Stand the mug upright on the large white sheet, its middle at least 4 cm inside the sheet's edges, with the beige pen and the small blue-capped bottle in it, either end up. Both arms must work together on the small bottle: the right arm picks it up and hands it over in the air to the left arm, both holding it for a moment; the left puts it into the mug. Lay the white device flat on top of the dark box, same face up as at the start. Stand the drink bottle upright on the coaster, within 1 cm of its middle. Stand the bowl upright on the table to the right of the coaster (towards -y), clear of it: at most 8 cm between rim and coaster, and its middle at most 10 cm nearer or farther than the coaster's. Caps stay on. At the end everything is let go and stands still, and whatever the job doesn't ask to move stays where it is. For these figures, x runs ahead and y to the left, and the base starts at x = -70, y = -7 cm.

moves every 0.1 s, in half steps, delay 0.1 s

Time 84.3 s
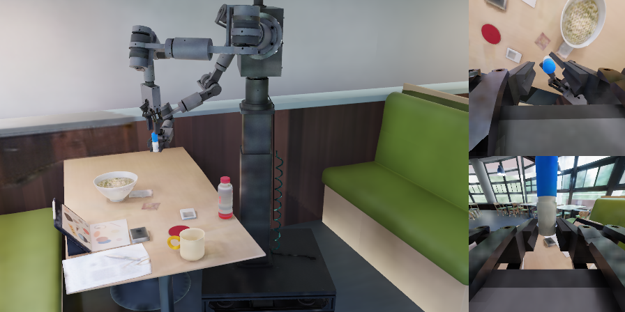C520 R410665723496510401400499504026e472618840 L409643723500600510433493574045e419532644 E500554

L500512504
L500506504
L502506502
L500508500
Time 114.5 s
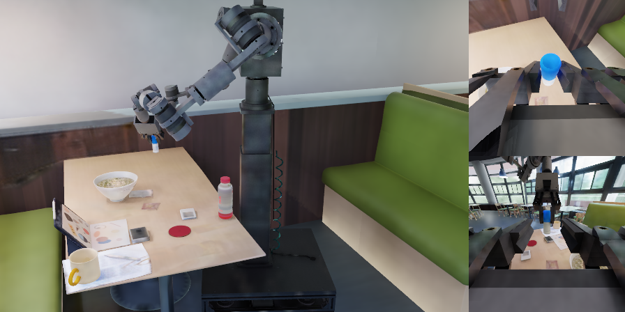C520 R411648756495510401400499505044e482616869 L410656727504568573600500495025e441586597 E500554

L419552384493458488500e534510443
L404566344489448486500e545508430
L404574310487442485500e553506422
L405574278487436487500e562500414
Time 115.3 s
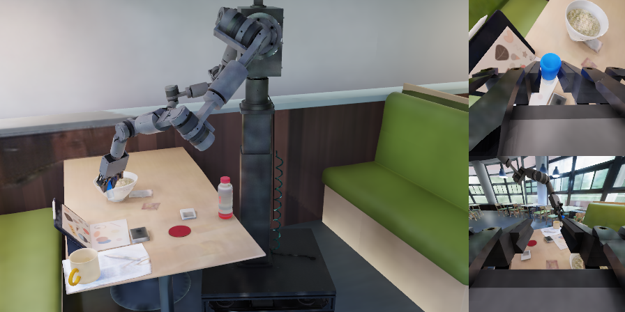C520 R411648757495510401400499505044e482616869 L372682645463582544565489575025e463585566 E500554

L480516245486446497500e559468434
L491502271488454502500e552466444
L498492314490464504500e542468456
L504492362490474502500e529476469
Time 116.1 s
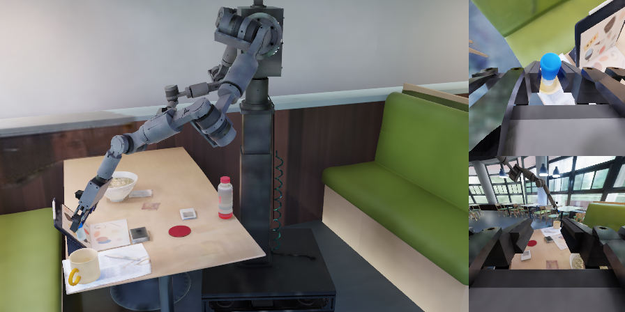C520 R411648756495510401400499505044e482616869 L367682578449585511521500598025e478576549 E500554

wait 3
L500516500e498510506
L500556502502500498500e491530524
L500598504e480550545
L498618510504500500500e475560561
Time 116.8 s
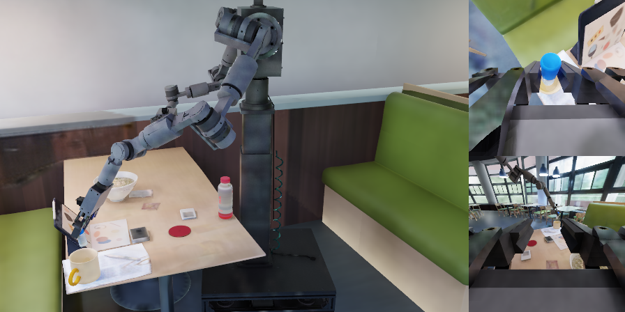C520 R411648756495510401400499505044e482616869 L368691577450586511522500598025e477580552 E500554

L500616508e475560567
L502596504500498502500e477550561
L502560504e486532541
L500522506e495514518
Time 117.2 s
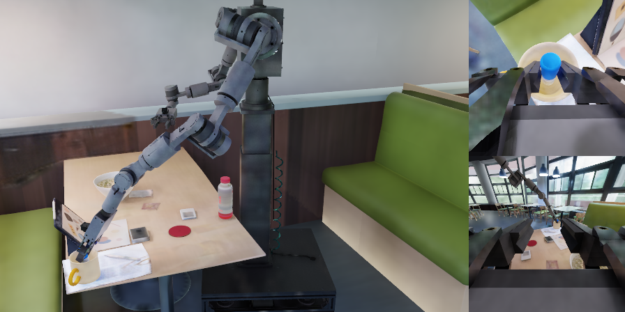C520 R411648756495510401400499505044e482616869 L369713579450586512522499597025e473591564 E500554

L498504504
L500500500
hold
hold
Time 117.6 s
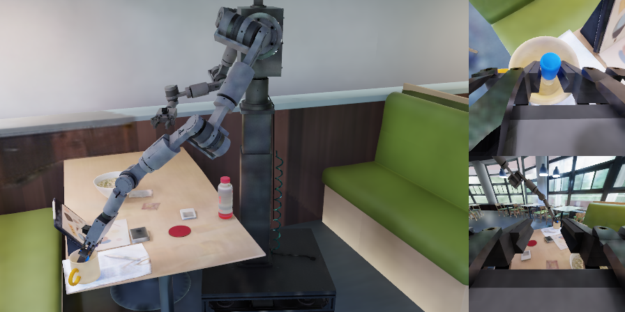C520 R411648756495510401400499505044e482616869 L369715579450586512522499597025e472593566 E500554

hold
L500500500498500500514
L500500500498500500510
L500502498500500500507
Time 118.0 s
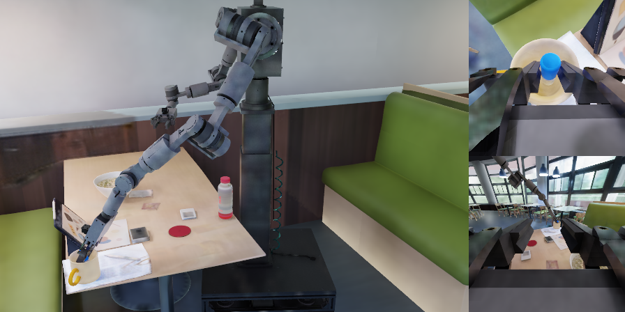C520 R411648756495510401400499505044e482616869 L368715579449585512522499598027e472593566 E500554

hold
hold
hold
L502490500
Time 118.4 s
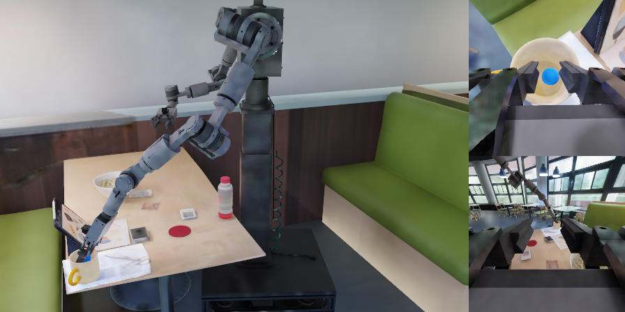C520 R411648756495510401400499505044e482616869 L368715579449585512522499598034e472593566 E500554

L504480498
L508466498
L512456497
L523446521495500488500
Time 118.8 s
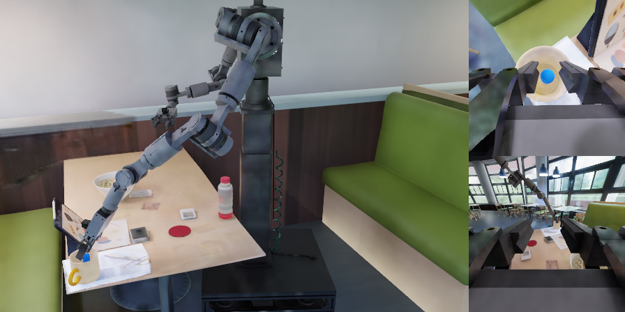C520 R411648756495510401400499505044e482616869 L369710580449585512521499598034e475591563 E500554

L534438547493498476500
L532440549493500476500
L530448553495500478500
L526448549495498480500
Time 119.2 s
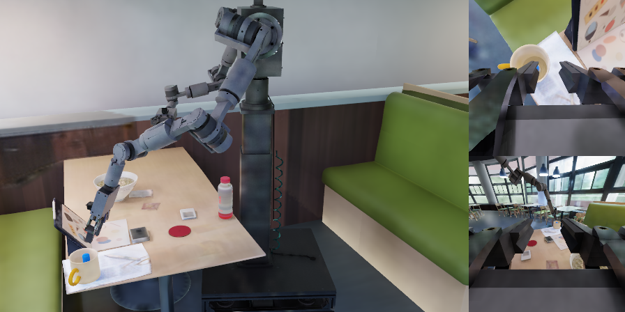C520 R411648756496510401400499504044e482616869 L377697588463593508520500598034e474585558 E500554

L526450547495498478500
L515472527497500488500
L502494506
hold
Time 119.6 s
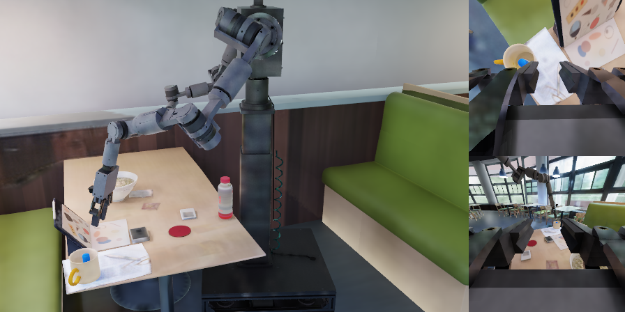C520 R411648756495510401400499505044e482616869 L379688597473596505520500598034e468582559 E500554

hold
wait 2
L506516508502500496500e494504508
L523556527505500488500e479512525
L536598546503500482500e462522548
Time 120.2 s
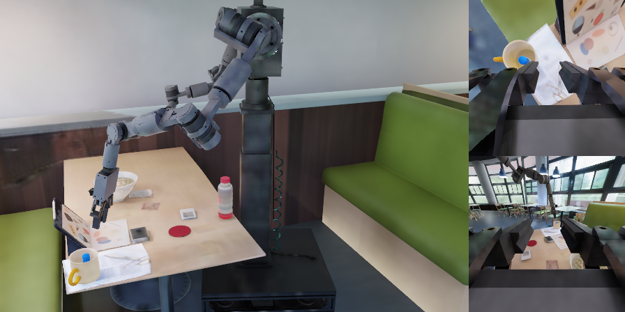C520 R411648756495510401400499505044e482616869 L380690595474597505519500598034e468582559 E500554

L542620558503502480500e449528570
L536618554501502482500e444526582
L518602537497498486500e442520588
L499576528492500492500e448516586
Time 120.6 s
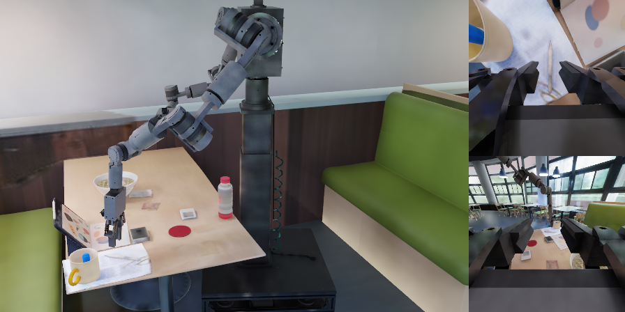C520 R411648756496510401400499504044e482616869 L390716606490599506519496598034e457588574 E500554

L481546515494500498500e461508568
L482524507496500502500e476504541
L492508504e491502516
hold
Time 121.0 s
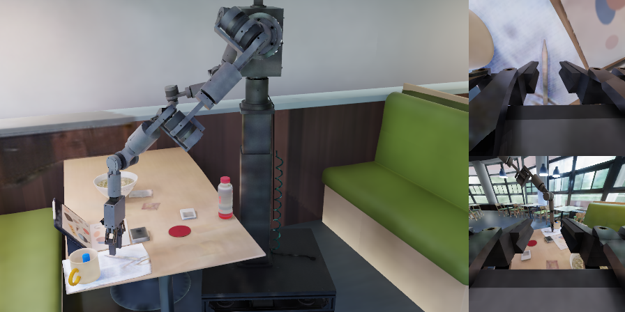C520 R411648756495510401400499504044e482616869 L388725609492600502519500598034e450590587 E500554

hold
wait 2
L498502500500500500506
L498504498500500498506
L496506498500500498505
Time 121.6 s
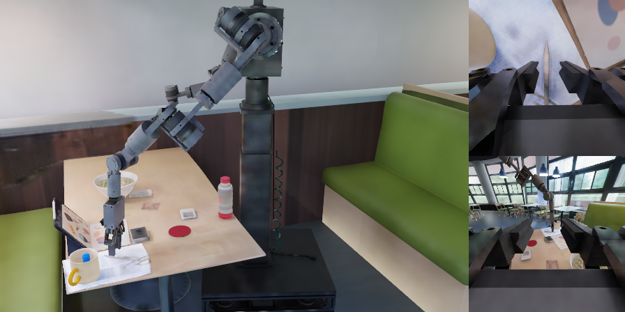C520 R411648756495510401400499505044e482616869 L388726609492600502519500598034e450590587 E500554

L496506498
L498506498
L498506498
L496506498
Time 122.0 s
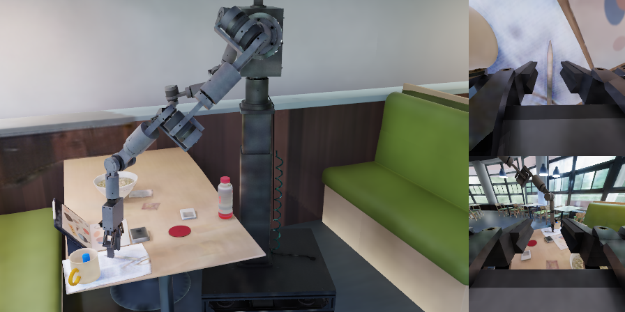C520 R411648756495510401400499505044e482616869 L387727607492600501519500598038e449590589 E500554

L496506498
L498504500
L500504500
L500506498
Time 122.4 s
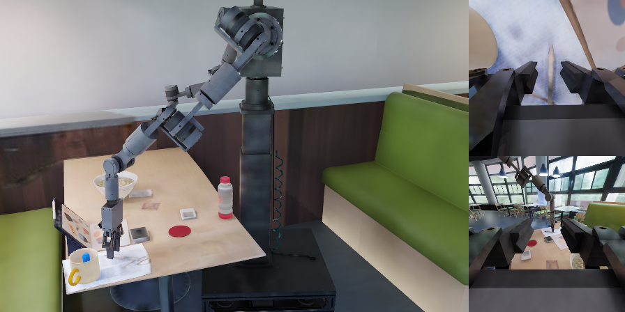C520 R411648756495510401400499505044e482616869 L387728607492600501519500598038e449591591 E500554

L500508500
L500508502
L500508502
L500508500
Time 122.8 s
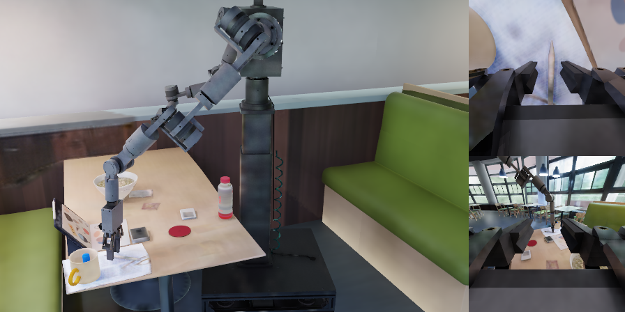C520 R411648756495510401400499505044e482616869 L386729607492600501519500598038e449592593 E500554

L500506500
L500504500
L500506500
L500508500
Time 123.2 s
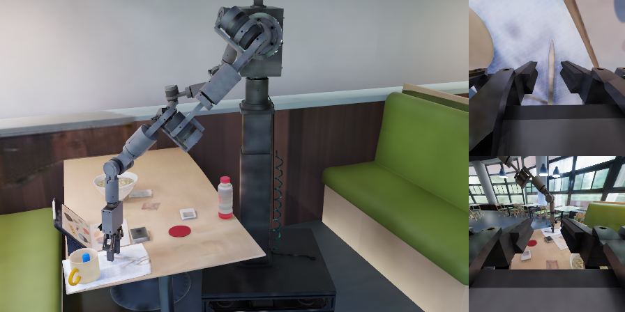C520 R411648756495510401400499505044e482616869 L386730607492600501519500598038e449592594 E500554

L500508500
L500506500
L500506502
L500506502
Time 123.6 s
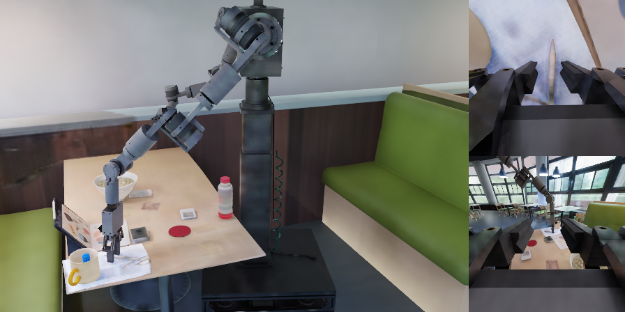C520 R411648756495510401400499505044e482616869 L387732607493600501519500598038e449593597 E500554

L500506500
L500500500
L500500500
hold
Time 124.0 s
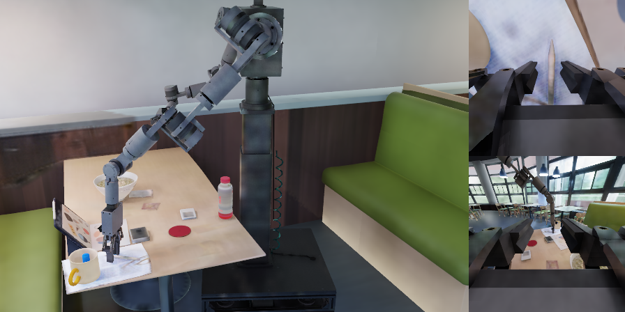C520 R411648756496510401400499504044e482616869 L386731607492600502519500598038e449594598 E500554

hold
hold
hold
L500498500
L500494500
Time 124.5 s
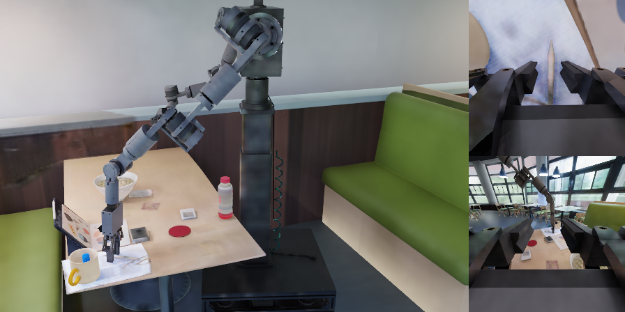C520 R411648756496510401400499504044e482616869 L386732607492600502518500598038e449594598 E500554

hold
hold
hold
hold
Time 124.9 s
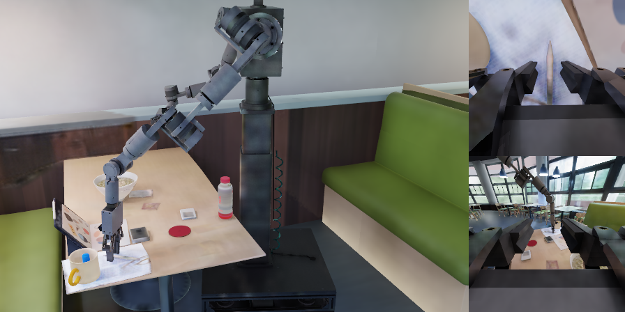C520 R411648756496510401400499504044e482616869 L386731608492600502519500598038e449593596 E500554

L500502500500500500495
L500500500500500500495
L500500502500500500495
L498502500500500500490
L500500500500500500490
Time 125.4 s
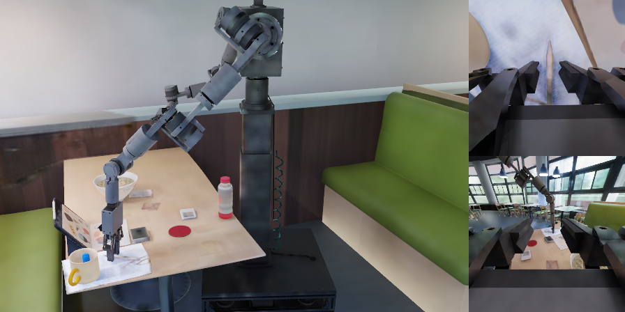C520 R411648756496510401400499504044e482616869 L386731607492600502519500598031e449593596 E500554

L500500502500500500490
L500502500500500500490
L500500502500500500490
L500500500500500500491
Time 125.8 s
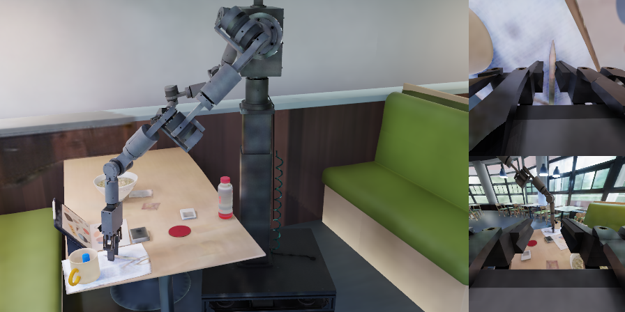C520 R411648756496510401400499504044e482616869 L386731607492600502518500598014e449593596 E500554

L498500500500500500495
L498500500500500500495
L500500498500500500495
L500502500500500500495
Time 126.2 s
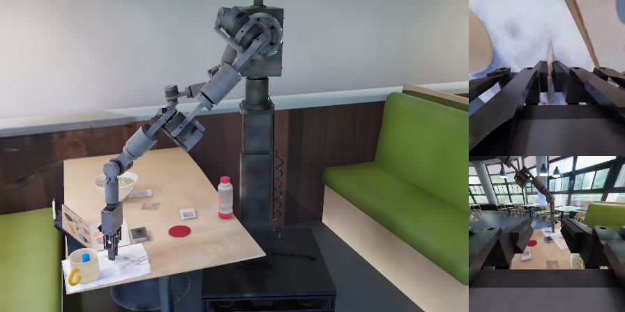C520 R411648756496510401400499504044e482616869 L386731607492600502518500598007e449593596 E500554

L500502500500500500495
L500490502500500500505
L498478500
L500466500
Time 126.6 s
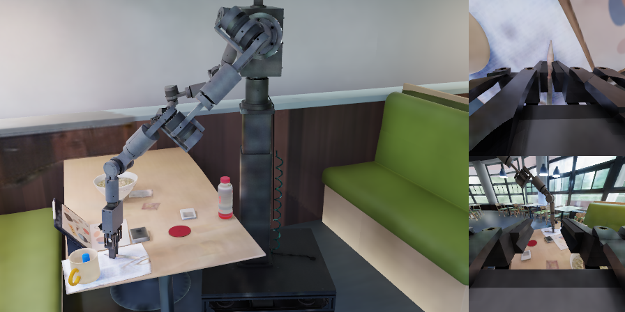C520 R411648756496510401400499504044e482616869 L386729608492600502518499598007e449592593 E500554

L500456500
L483438481503502516500
L466424456505502532500
L466426450507504534500
